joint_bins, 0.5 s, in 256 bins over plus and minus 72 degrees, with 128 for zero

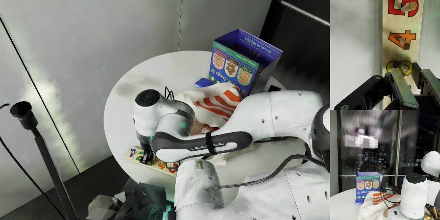R joints 117 -62 -84 -165 -79 115 6, 201 241 30, -1 0 -100, -100 -9 1, 25. Camera -213 -4 868, 60 28 -75, 44 -90 2

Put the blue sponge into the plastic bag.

128 128 128 128 127 128 128 100
